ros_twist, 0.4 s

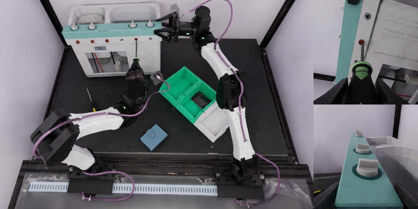R 539 52 311, 4 100 3, 100 -4 -1, 57. L 358 129 270, 99 14 -2, 1 -21 -98, 31. Camera -176 22 955, 47 3 -88, 4 -100 -1

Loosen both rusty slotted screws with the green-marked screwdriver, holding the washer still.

right_twist: {linear: {x: 0.000, y: 0.000, z: 0.000}, angular: {x: 0.00, y: 0.00, z: 0.00}}
right_gripper: {position: 0.051}
left_twist: {linear: {x: -0.001, y: -0.001, z: 0.001}, angular: {x: -0.01, y: -0.01, z: 0.00}}
left_gripper: {position: 0.019}
